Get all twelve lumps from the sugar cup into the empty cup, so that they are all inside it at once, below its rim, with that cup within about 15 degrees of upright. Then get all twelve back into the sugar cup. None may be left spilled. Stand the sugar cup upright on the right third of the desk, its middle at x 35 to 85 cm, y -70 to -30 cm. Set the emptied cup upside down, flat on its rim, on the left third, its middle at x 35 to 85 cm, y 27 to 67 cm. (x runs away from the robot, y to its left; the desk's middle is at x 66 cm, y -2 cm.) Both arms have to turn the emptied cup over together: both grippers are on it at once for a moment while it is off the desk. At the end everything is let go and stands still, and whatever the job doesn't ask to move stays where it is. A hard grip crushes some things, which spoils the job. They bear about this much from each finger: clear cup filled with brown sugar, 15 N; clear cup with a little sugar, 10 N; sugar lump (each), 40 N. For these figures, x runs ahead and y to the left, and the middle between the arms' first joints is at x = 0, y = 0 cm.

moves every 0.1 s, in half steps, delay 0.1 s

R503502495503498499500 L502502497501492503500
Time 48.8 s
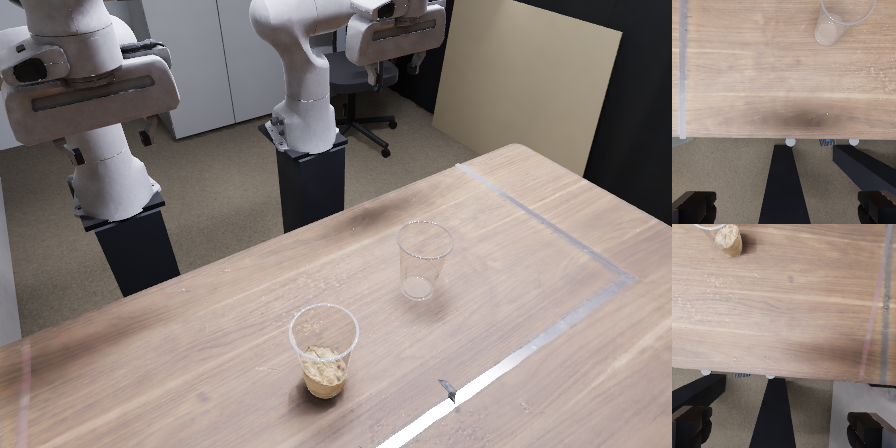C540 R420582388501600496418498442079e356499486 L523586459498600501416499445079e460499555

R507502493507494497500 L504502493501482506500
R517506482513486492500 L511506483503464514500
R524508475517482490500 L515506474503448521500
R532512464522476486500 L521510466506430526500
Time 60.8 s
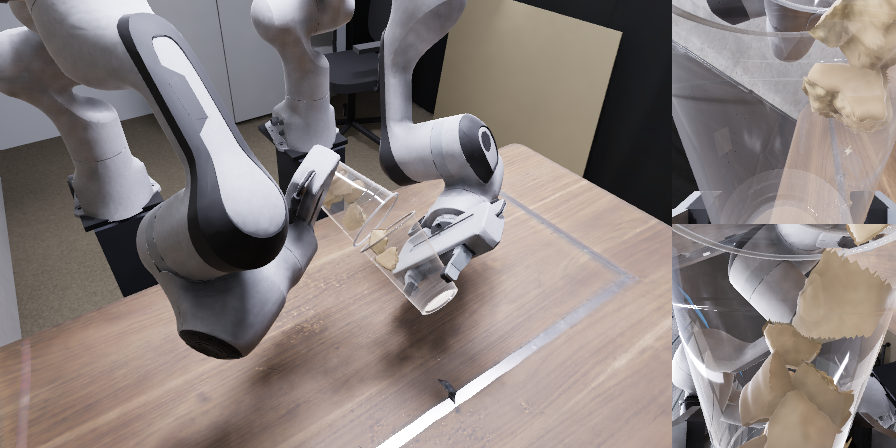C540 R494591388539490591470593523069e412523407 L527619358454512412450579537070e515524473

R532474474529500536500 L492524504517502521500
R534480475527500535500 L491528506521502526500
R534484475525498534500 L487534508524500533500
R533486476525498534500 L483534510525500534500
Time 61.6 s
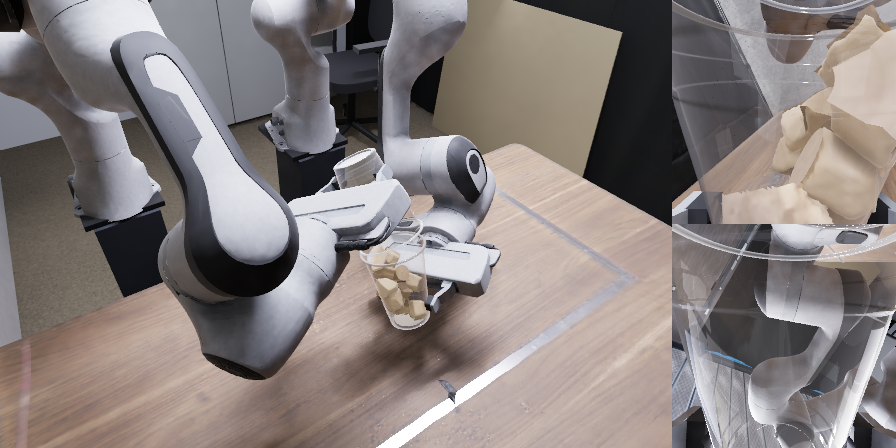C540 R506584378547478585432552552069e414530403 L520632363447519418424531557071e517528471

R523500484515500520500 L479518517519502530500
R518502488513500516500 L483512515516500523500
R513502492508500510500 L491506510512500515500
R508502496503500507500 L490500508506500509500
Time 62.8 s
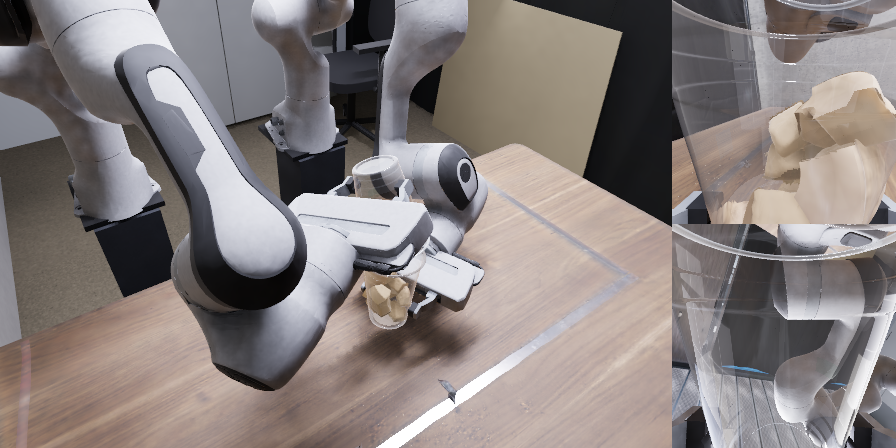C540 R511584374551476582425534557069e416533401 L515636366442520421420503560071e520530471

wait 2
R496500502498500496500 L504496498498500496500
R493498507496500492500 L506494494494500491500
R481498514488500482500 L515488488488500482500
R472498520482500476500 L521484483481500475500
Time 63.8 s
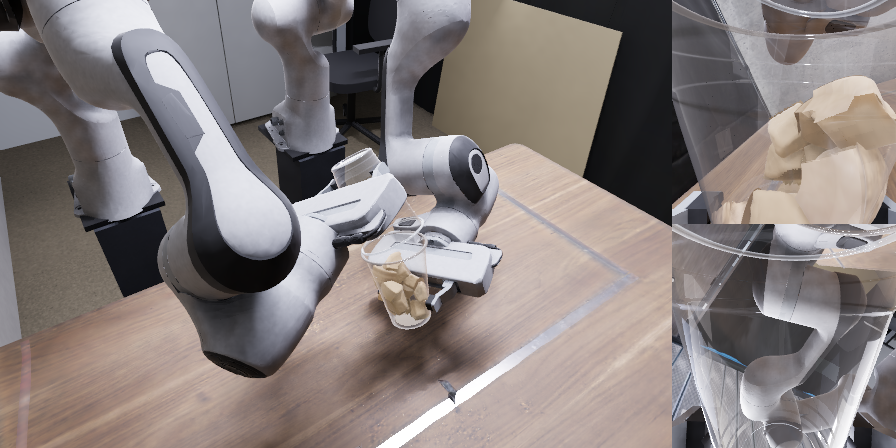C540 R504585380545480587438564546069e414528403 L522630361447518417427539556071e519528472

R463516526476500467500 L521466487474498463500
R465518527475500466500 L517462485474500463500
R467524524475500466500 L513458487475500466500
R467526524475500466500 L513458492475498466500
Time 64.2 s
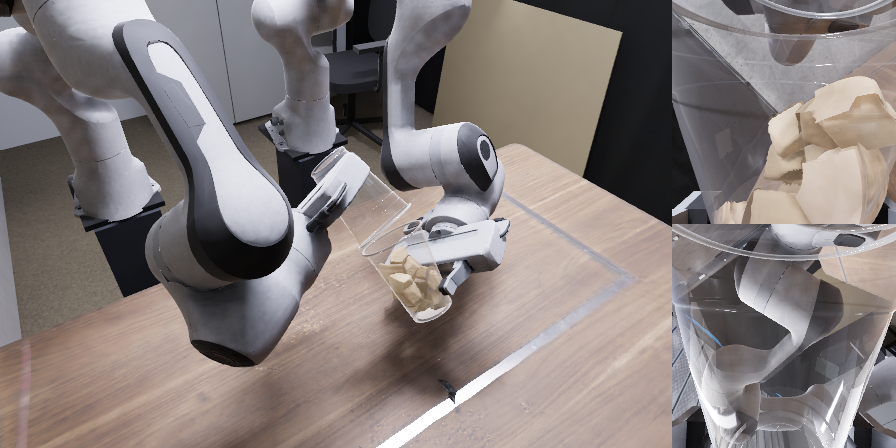C540 R497588385540486590457585532069e412525405 L526622358451515414442568544071e517525473

R471530521475500466500 L511456495473498465500
R472532520476502467500 L506456499474498463500
R475536519475502469500 L503456502476496464500
R476538518474502468500 L501456506476494464500
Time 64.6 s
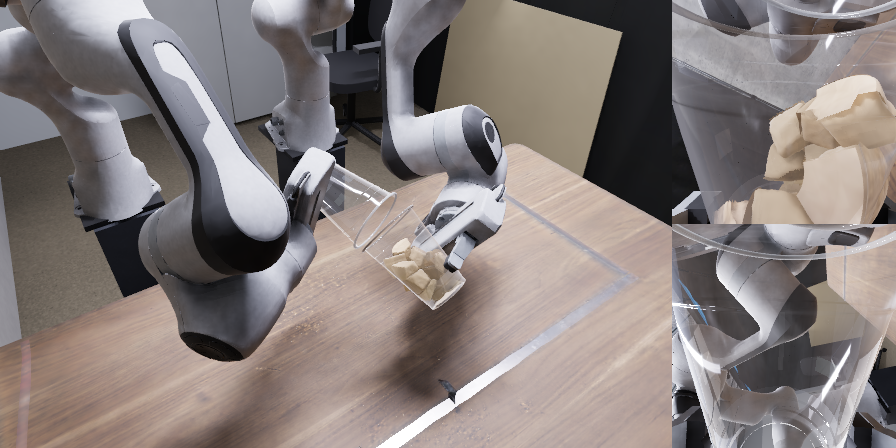C540 R492595389538493592481597515069e411523406 L528612357456510411464589528071e515521476

R482538517473502465500 L496456509474494463500
R486538517473504465500 L492456512473496465500
R489542517473504465500 L490460515475496466500
R491542513473506465500 L489462517475494466500
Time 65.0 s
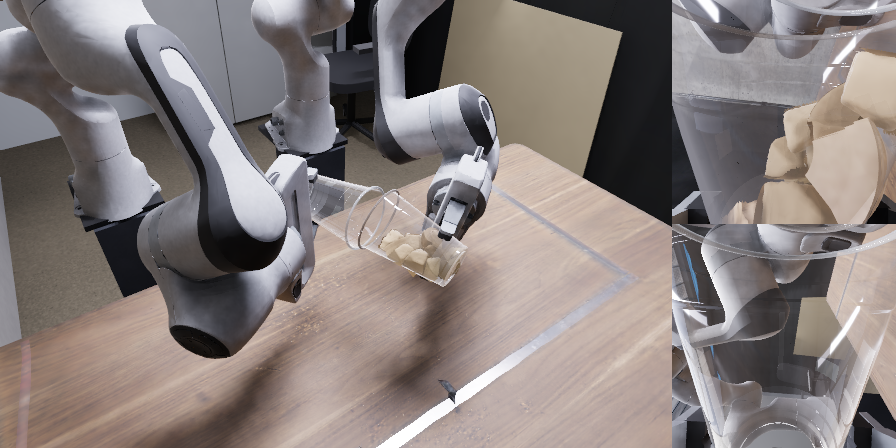C540 R488604392539502592507600495069e411522407 L527602358460503408489599508071e511515479

R496542509476506464500 L486464517475494466500
R499542509476506464500 L480464518473498465500
R503542507475506462500 L479468520473500465500
R505542503475506462500 L477470520475498466500
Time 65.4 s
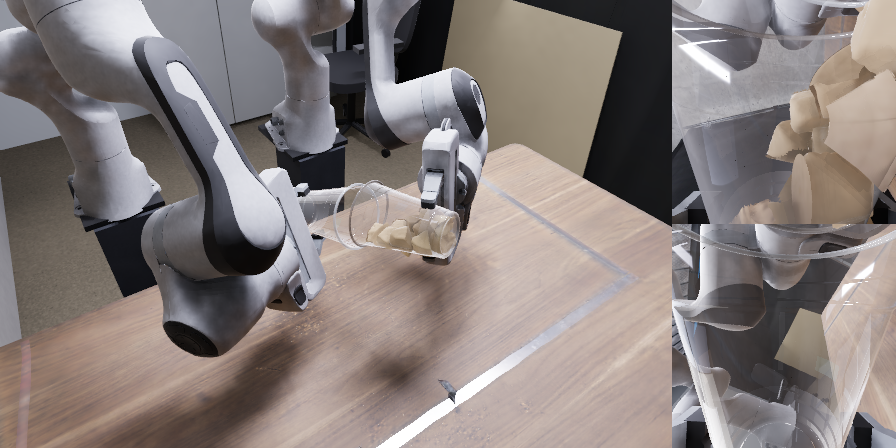C540 R488613394544508589533591475069e411522407 L524594361462495408516598488071e508511483

R507542500477504463500 L474474521476498467500
R508542496476502464500 L471474521475500469500
R513540492474502463500 L472478524474500468500
R515536488474502463500 L472484527475500466500
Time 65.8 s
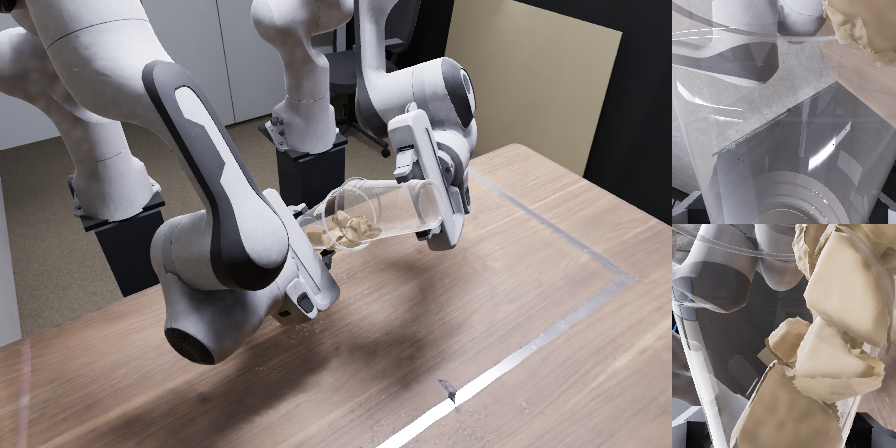C540 R490622393549512586556572458069e412525405 L519588365460487409540586470071e505507487

R519536486474500463500 L469488528476500467500
R520534485474500463500 L469488525476500467500
R523530484476500464500 L468494526476500467500
R523528484475500466500 L468498526477500470500
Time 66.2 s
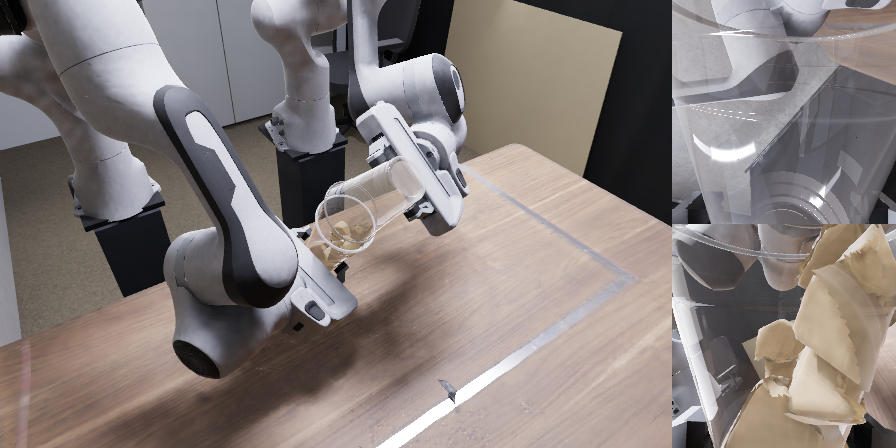C540 R494630391553516584572544446069e413529402 L513584370456480412560566455071e503505489

R521522483479502471500 L473500523482500476500
R519516486484502477500 L480502518487500479500
R511508491490500483500 L488502511491502484500
R506504494495500489500 L492502509494502491500
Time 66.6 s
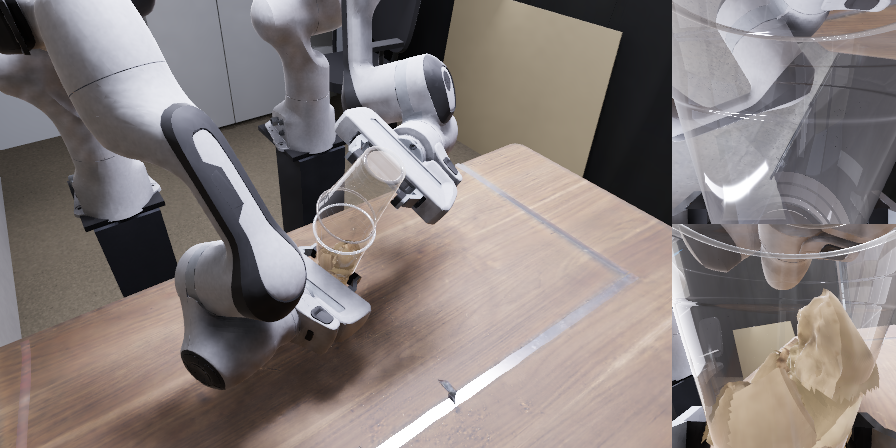C540 R498635387556517581578521441069e415533400 L508584374453477415570548448071e502504490

L495504504
L496504502
hold
R500496500
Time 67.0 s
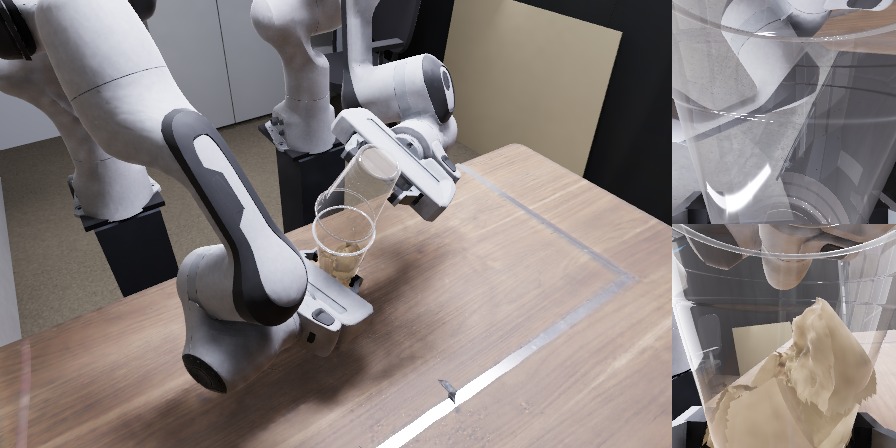C540 R498635387557517581579518441069e415534399 L507584375452477416571545447071e502504490

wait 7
R488500492 L512498508
R477502484 L522492515
R448502463497504501500 L546492539
R430504446496508499500 L560494558501502503500
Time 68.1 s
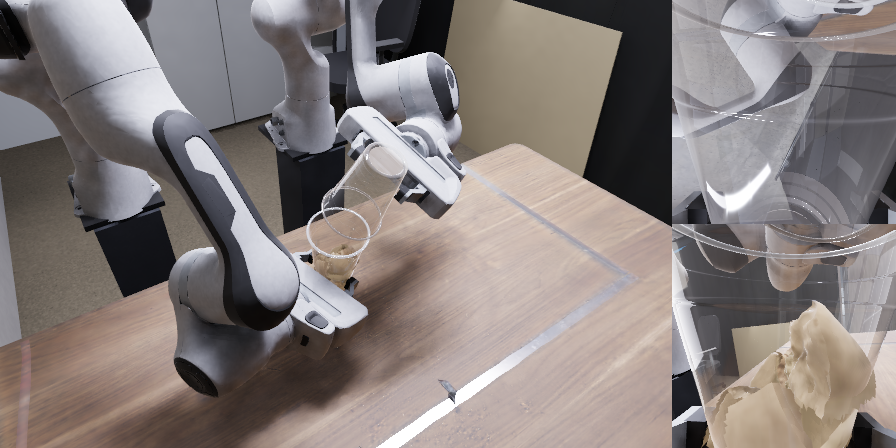C540 R495635384558517580578518440069e413534399 L510583377452477415572545447071e502504492

R415502433491524499500 L574510576506506509500
R414504427488536497500 L573520581511510512500
R413506429483542496500 L568530582518514517500
R417506430483540496500 L563536579522516522500
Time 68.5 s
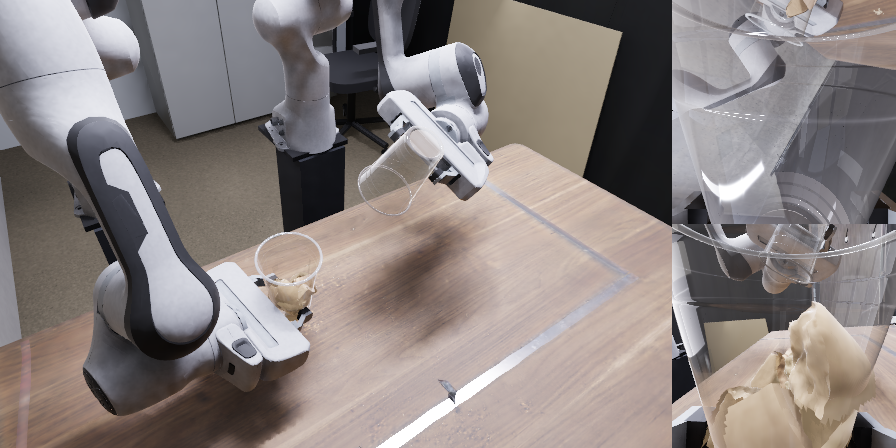C540 R477636369573521565564511424069e403529397 L525586392449479416566554447071e507503496

R421508425484540499500 L560544579523518523500
R419510424487538498500 L563546579523518523500
R416512421491522499500 L563552581523518523500
R412516419496508499500 L562554583525520524500
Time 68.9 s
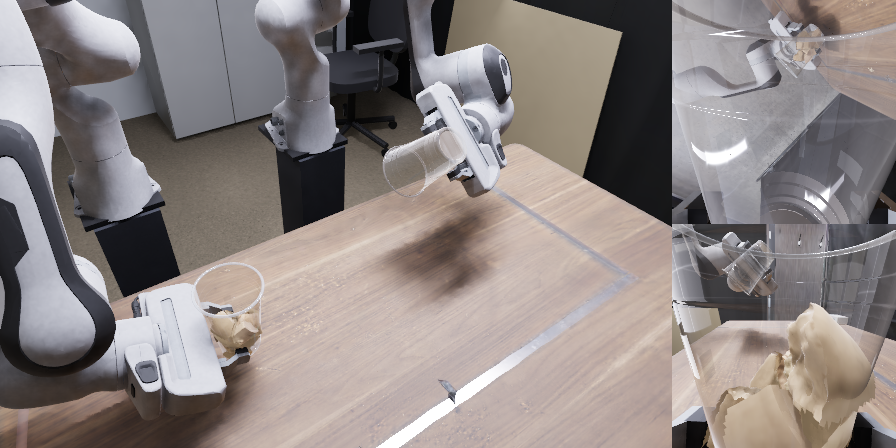C540 R459638353588526540541501409069e394525396 L538596410443485419549573452071e516507498

R414520413 L561558582525520524500
R416524414 L563556581523518523500
R427530429 L552550569517514518500
R442532439 L542544560511510512500
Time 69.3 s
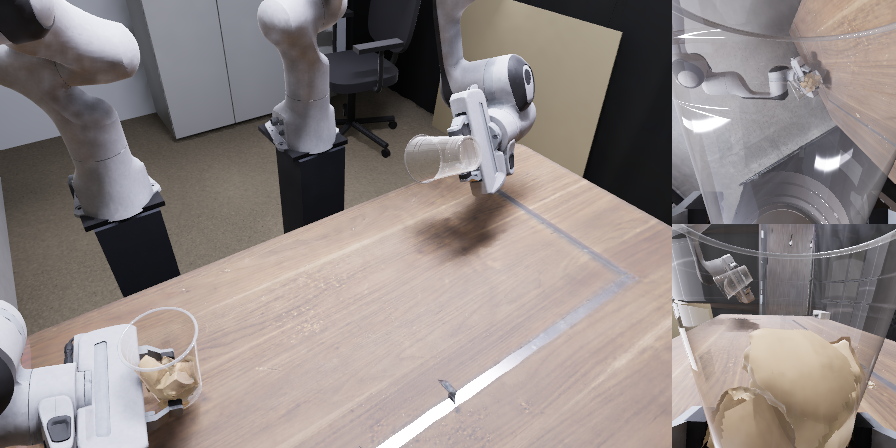C540 R440642335589526537538500408069e386533389 L551608428435489425529588462071e527515498

R463532458 L530532542507506507500
R472530469 L525524534502504504500
R485526483 L518516524
R491524489 L513514516
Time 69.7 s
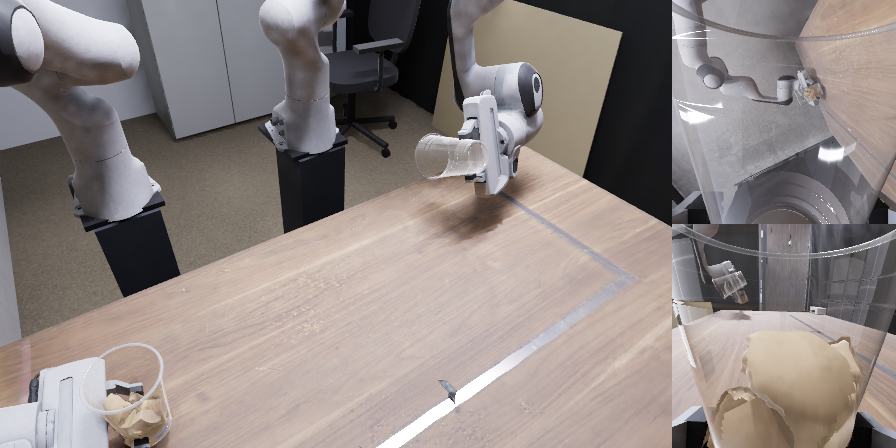C540 R432648327589526537539500408069e383542384 L557615437433489427523591465071e534521498

R496516495 L508508510
R498512499 L506504506
R498506499 L502502504
R498504499
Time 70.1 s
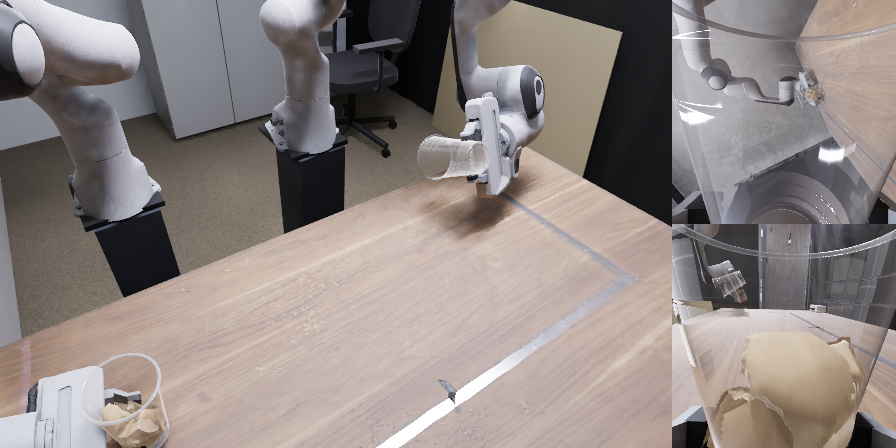C540 R431651326589526538539500408069e382545382 L559617439433489427523591465071e536523499

R498502499500500500509
R500502500500500500509
R500502500500500500507
hold
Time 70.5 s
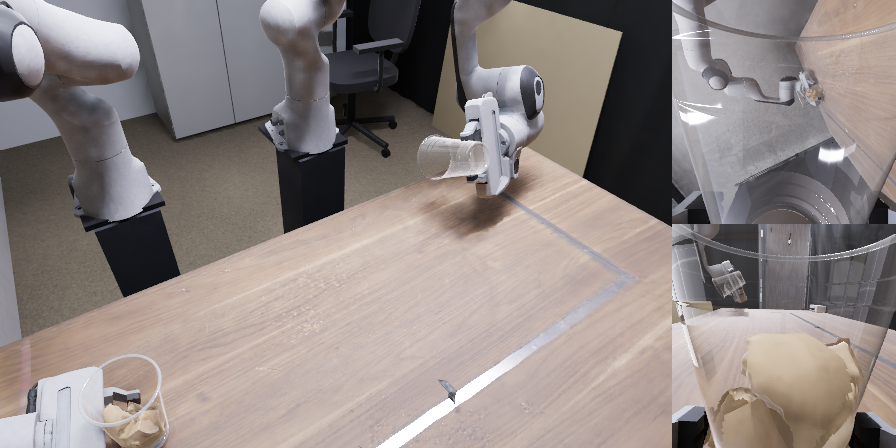C540 R431651326589526537539500408076e382545382 L559617439433489427523591465071e536523499

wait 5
R486498493
R470496487
R436472476
R416450475
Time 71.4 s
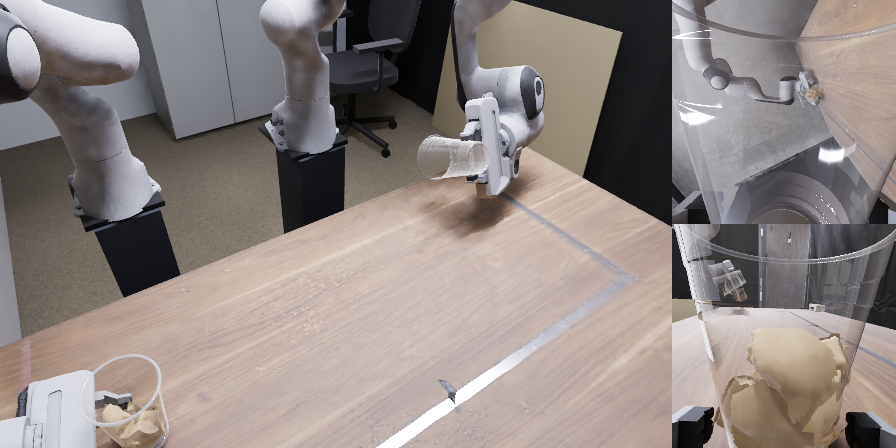C540 R427651324589526537539500408076e380544382 L559617439433488427523591464071e536523499

R422404483
R443374498
R482358519
R503360531
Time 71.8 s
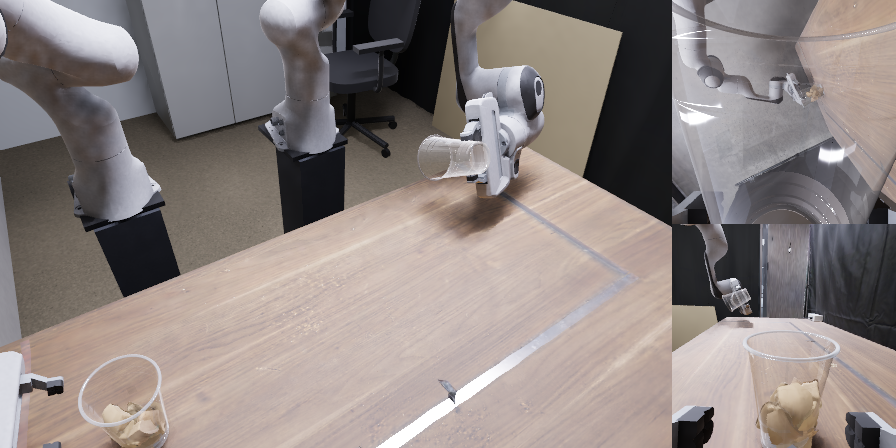C540 R412630321589526537539499408076e374534387 L559617439433488427523591464071e536523499

R541386557
R572406573
R604442585
R612460585
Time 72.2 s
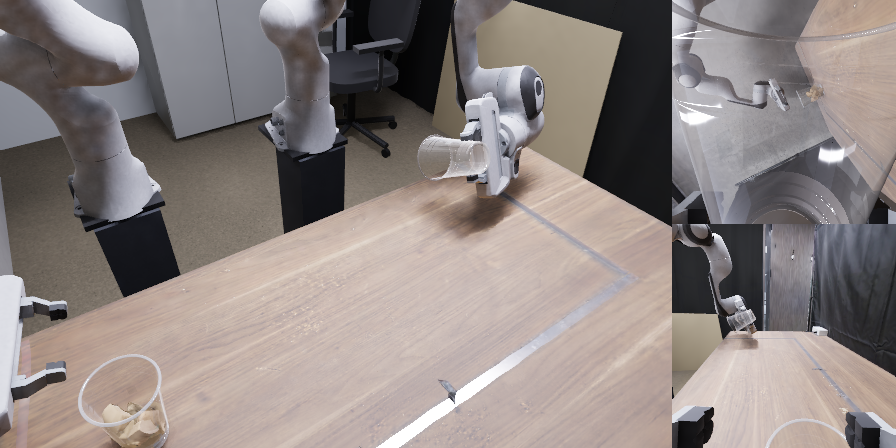C540 R423606332589526538540500408076e376515402 L559617439433488427523591464071e536523499

R614482584503502502500
R614490584506500502500
R618498582514498507500
R618500579520498513500
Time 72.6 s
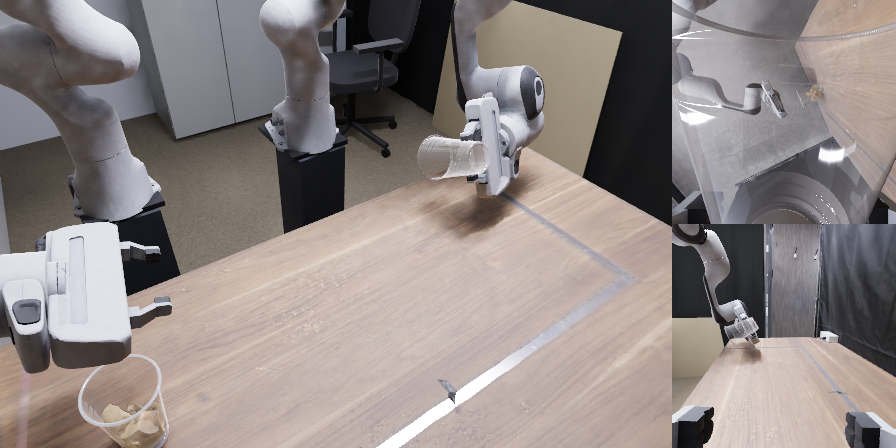C540 R447602351588526540541504409076e383506414 L559617439433488427523591464071e536523499

R617500577527498518500
R618500579534496521500
R617504577536494522500
R619506573536494522500
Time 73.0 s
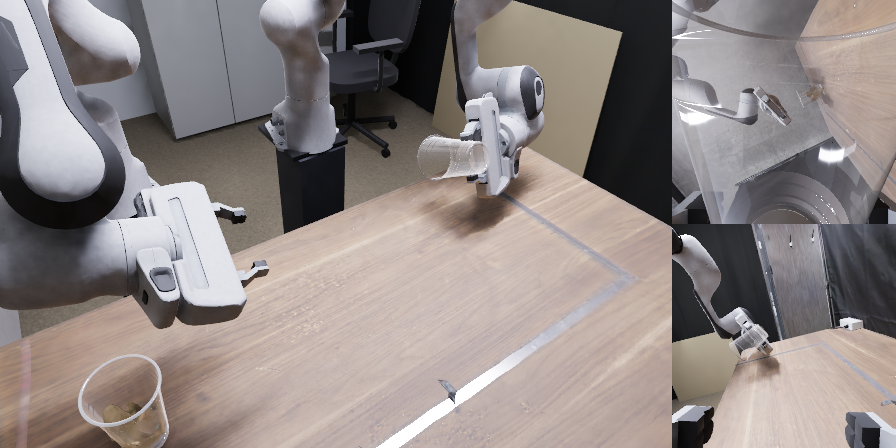C540 R473603368582528550542530414076e391505418 L559617439433488427523591464071e536523499

R620508572539494521500
R620512572539494521500
R620514569536494522500
R623514568536494522500
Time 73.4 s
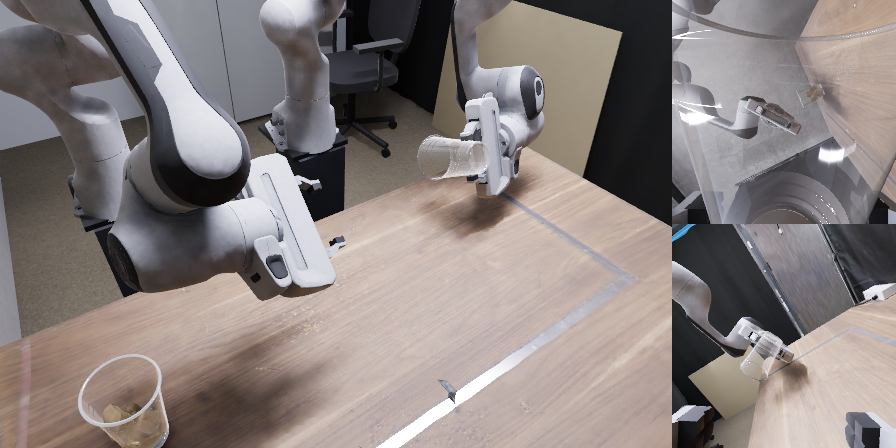C540 R498605385575525561539559429076e401509417 L559617439433488427523591464071e536523499

R623512571538494523500
R622514570538494523500
R619516573533494520500
R620516576529496517500
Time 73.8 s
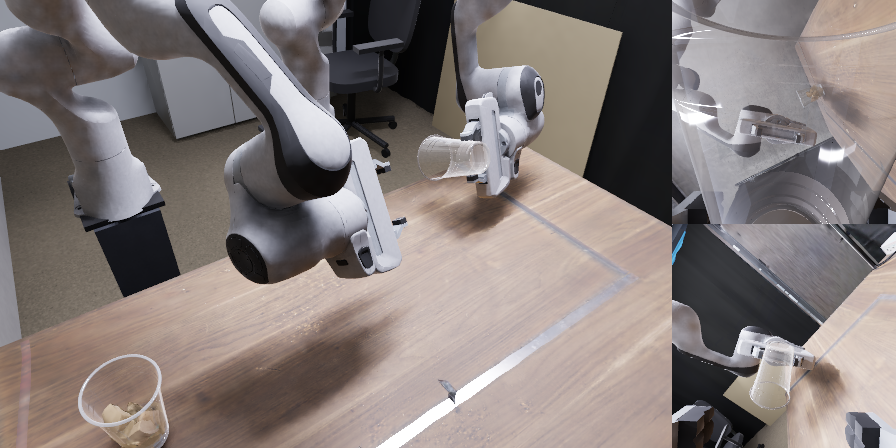C540 R524607401568518571530582451076e414518414 L559617439433488427523591464071e536523499

R615516580523498513500
R609514581516498508500
R587512568508498506500
R569512559
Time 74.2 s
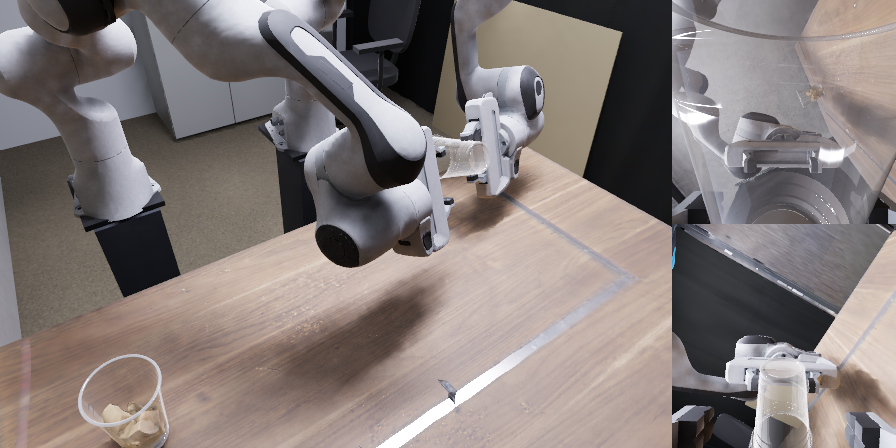C540 R547611418564513575524590464076e426529414 L559617439433488427523591464071e536523499

R541506535
R525504524
R509502508
R503502502
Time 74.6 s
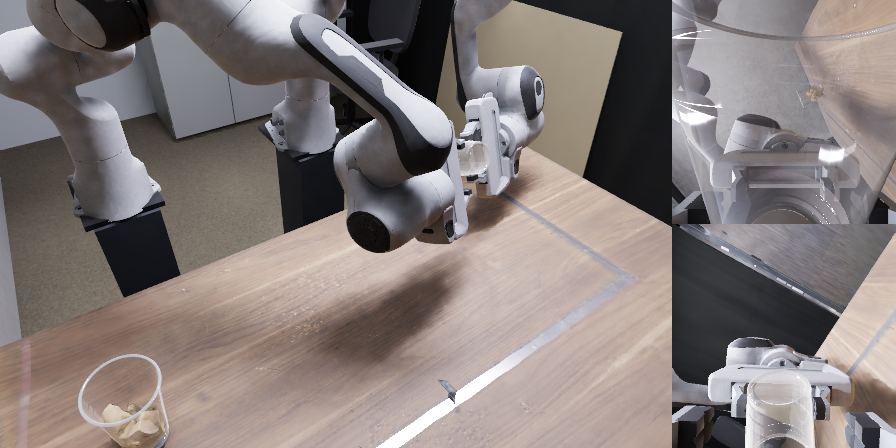C540 R555612426564513576523591465076e431534416 L559617439433488427523591464071e536523499

hold
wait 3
R504500508
R508502513
R518504524
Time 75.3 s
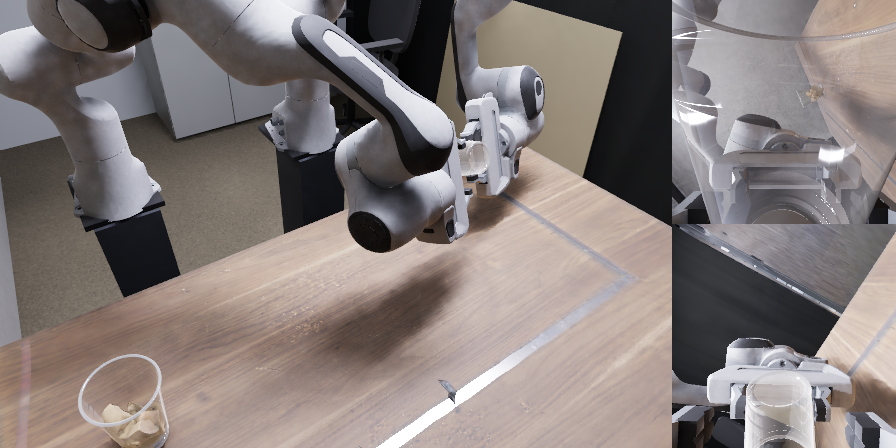C540 R555612426564513576523591465076e432534417 L559617439433488427523591464071e536523499

R524506528
R528506533
R528506533
R526506530
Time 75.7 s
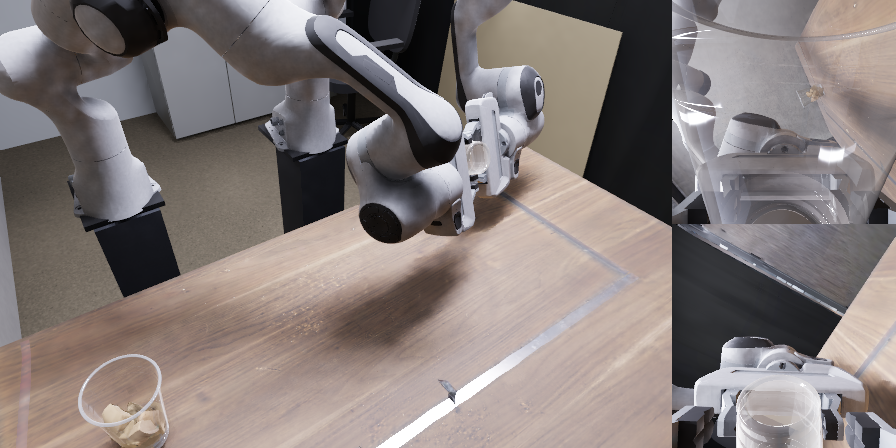C540 R560613433564513576523591465076e435536419 L559617439433488427523591464071e536523499

R523506527
R515504517
R509500511
R503498502
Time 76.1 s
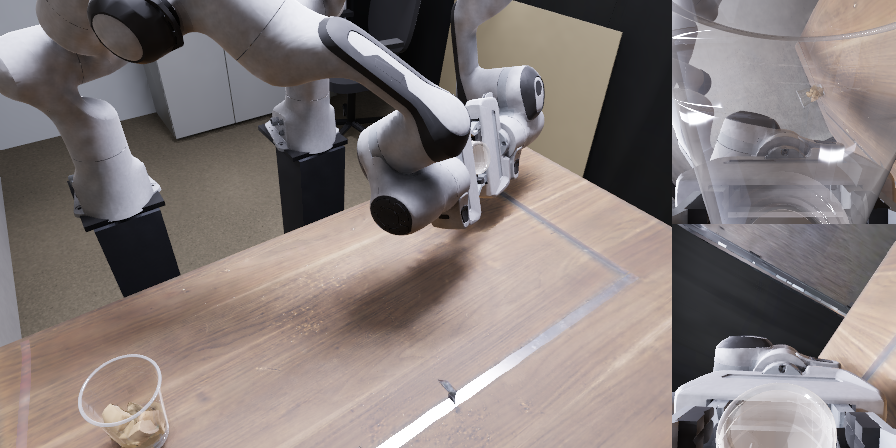C540 R564614438564513576523591465076e437538421 L559617439433488427523591464071e536523499

hold
hold
hold
R500502500500500500488
R500502500500500500488
